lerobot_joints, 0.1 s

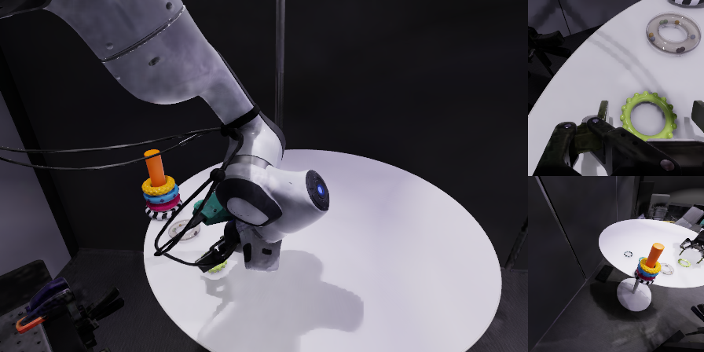R joints -22 38 5 -115 38 117 28, 481 -17 37, -21 69 -70, 96 29 -1, 87. Camera 205 -498 539, 59 64 -49, 72 -69 -2
{"j1.pos": -22.3, "j2.pos": 38.0, "j3.pos": 4.6, "j4.pos": -114.6, "j5.pos": 37.9, "j6.pos": 116.6, "j7.pos": 27.9, "grip.pos": 99}

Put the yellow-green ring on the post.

{"j1.pos": -21.7, "j2.pos": 39.1, "j3.pos": 4.8, "j4.pos": -114.7, "j5.pos": 38.4, "j6.pos": 119.0, "j7.pos": 27.3, "grip.pos": 100}
